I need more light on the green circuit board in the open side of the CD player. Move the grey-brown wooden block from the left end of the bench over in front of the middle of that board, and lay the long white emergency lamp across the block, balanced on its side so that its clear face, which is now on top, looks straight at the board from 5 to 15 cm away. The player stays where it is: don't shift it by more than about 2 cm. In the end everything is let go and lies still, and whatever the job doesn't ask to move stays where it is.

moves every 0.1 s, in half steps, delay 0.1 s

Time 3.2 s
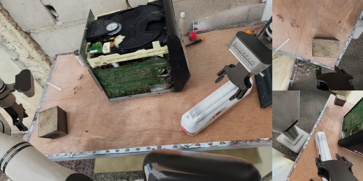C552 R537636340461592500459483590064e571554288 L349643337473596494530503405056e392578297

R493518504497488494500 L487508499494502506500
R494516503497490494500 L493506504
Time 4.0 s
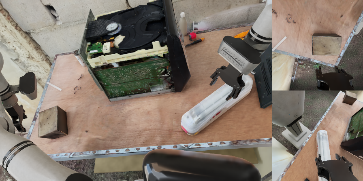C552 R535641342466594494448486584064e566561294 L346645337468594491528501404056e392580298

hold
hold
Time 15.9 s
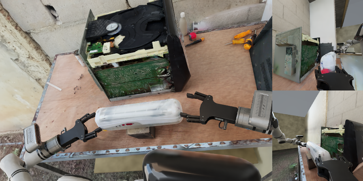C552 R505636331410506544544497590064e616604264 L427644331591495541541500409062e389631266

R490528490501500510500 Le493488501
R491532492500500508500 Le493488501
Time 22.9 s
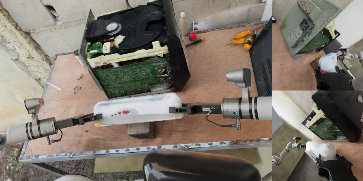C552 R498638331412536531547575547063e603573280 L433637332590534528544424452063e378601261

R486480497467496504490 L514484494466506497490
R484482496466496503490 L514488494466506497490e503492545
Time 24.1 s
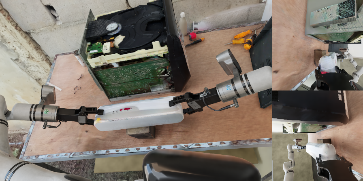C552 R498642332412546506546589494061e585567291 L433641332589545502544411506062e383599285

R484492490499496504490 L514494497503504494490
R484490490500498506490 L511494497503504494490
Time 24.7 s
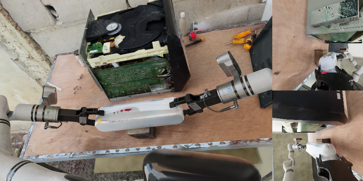C552 R498643332411545505545589495060e586569292 L433643332590544502544410505062e383600285

R487494493 L510496499
R486494494 L510496499
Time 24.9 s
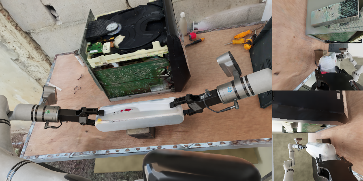C552 R498643332411545505545589495060e586569292 L433643332590544502544410505062e383600286

R486494494 L510496499
R487492493 L510496499
R487492493 L510496499
R486494494 L510496499
R486494494 L510496499
R487492493 L510496499
R487492493 L510496499
R486494494 L510496499
R486494494 L510496499
R487492493 L510496499
R490494493497498503514 L507496499501502496514
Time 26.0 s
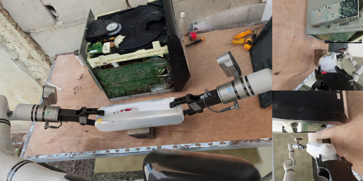C552 R498643332411545505545589495060e586569292 L433643332590544502544410505062e383601286

R493494493 L504498499
R497496494 L501498499
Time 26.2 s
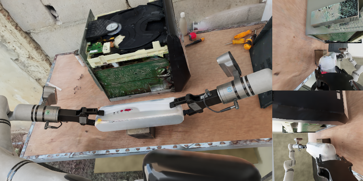C552 R498643332411545505545589495062e586569292 L432643332590543502543410504063e383601286

R501496496 L497498497
R506496497500500500500 L494500497499502501500
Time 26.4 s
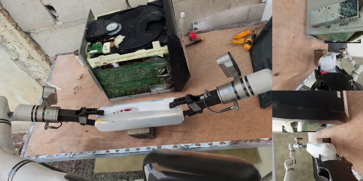C552 R498643331410544504544590494062e586569292 L432643332590543502543410504063e383601287

R508496500501500496500 L496500499499502504500
R516494501501500490500 L487498499501502510500
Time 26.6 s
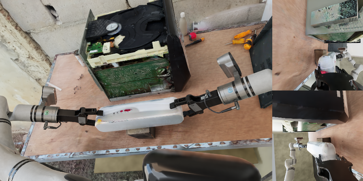C552 R499643331411545504545589494062e586568291 L432643332590543501543410504063e384601287

R521492501500500486500 L479494499501500516500
R520478494501500487500 L480480492500500517500
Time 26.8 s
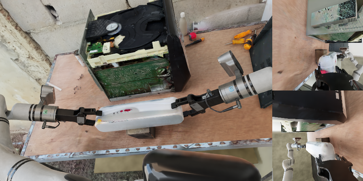C552 R501643331413550504549587494062e586565290 L430642332588548501548412503063e383598286

R514464486503500489500 L484468485500500517500
R507446479501500490500 L490450479503500514500
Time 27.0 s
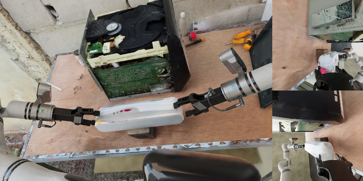C552 R502640329415553504553585494062e585561287 L428639331585553501553415504063e382593284

R503434477503500492500 L494440475501500513500
R500430475503500494500 L497438472501500513500
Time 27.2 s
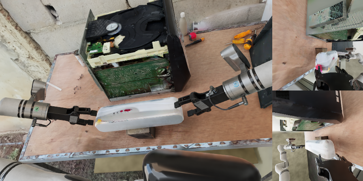C552 R503634327417556504556583494062e585556283 L427633328582557501557418504063e381587280

R501434473503500494500 L497440472501500513500e508424463
R500452480 L497456480501500510500e510440473
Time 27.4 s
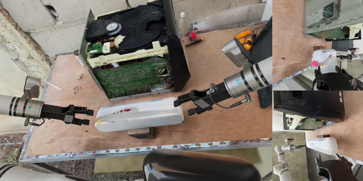C552 R503627324419558505558582493062e585551278 L427626325580560502560420503063e382580277

R499466487 L499472487500500508500
R500484494 L499488493
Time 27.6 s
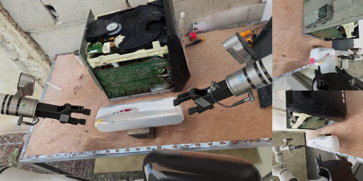C552 R503624323419558505558581494062e585549275 L427624324578563502563422503063e383576275

R500492497 L500494497
hold
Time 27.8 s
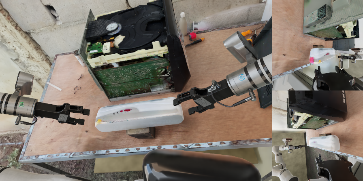C552 R503623322419558505558581495062e585549275 L427623324577563502563422503063e383575274

hold
hold
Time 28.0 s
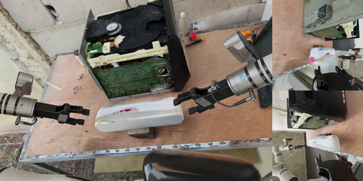C552 R503623322419558505558581495062e585549275 L427623324577563502563423503063e383575274

hold
hold
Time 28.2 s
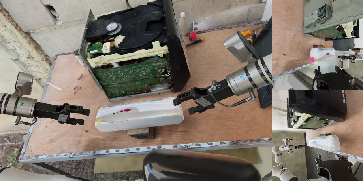C552 R503623322419558505558581495062e585549275 L427623324577563502563422503063e383575274

hold
hold
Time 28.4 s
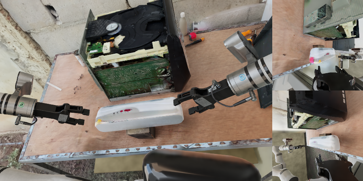C552 R503623322419558505558581495062e585549274 L427623323578563502563422503063e383575274

hold
hold
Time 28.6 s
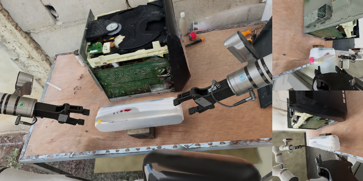C552 R503623322419558505558581495062e585549274 L427623323578563502563422503063e383575274

hold
hold
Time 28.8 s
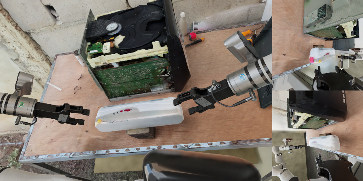C552 R503623322419558505558581495062e585549274 L427623323578563502563422503063e383575274

hold
hold
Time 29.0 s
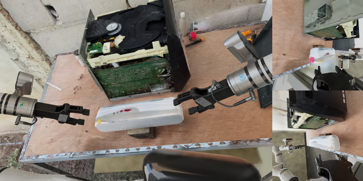C552 R503623322419558505558581495062e585549274 L427623323578563502563422503063e383575274

done
